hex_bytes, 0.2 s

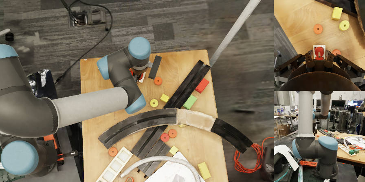R 13 1139 377, 0 100 0, -32 0 -95, 53. Camera 1181, 0 97 25, 100 0 0

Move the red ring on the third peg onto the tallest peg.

7E38027A4800800800614
